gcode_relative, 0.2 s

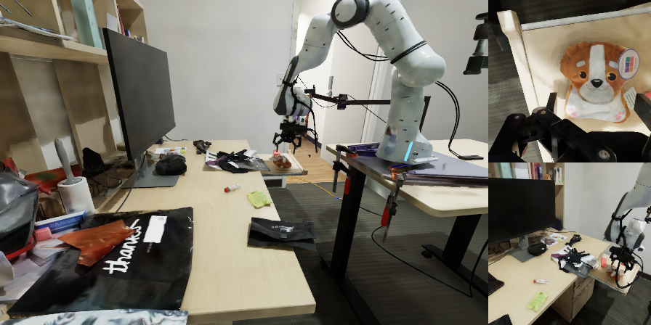R 356 -349 11, 10 -2 -100, 97 -21 10, 88. Camera 740 813 397, -12 -93 -35, -99 13 0

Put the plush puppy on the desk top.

G91 G1 X0.5 Y0.3 Z0.1
